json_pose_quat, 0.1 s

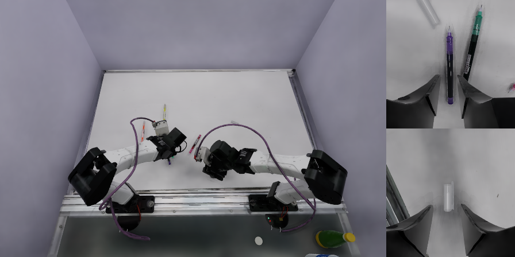R 133 -51 32, 13 52 -84, 96 -27 -1, 41. L 231 163 38, 56 16 -82, 29 -96 1, 27. Camera -167 45 951, 49 -1 -87, -1 -100 0
{"right": {"position": [0.133, -0.051, 0.032], "rotation": [0.176, -0.765, -0.579, -0.221], "gripper": 0.041}, "left": {"position": [0.231, 0.163, 0.038], "rotation": [0.041, -0.942, -0.143, -0.301], "gripper": 0.027}}

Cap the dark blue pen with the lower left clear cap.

{"right": {"position": [0.138, -0.043, 0.023], "rotation": [0.178, -0.767, -0.572, -0.230], "gripper": 0.042}, "left": {"position": [0.232, 0.165, 0.022], "rotation": [0.044, -0.946, -0.133, -0.292], "gripper": 0.028}}
